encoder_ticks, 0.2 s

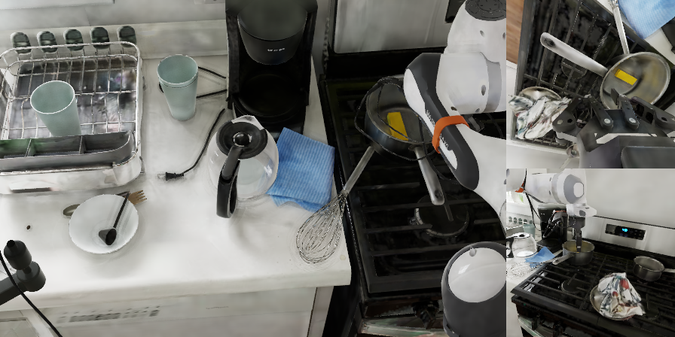R joints -80 53 80 -91 -57 104 59, 632 -283 165, 10 -5 -99, 80 60 5, 44. Camera -202 42 1183, 58 4 -82, 7 -100 0
1136,2650,2957,1010,1402,3237,2721,44

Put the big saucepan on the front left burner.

1202,2674,2925,1093,1415,3182,2697,44
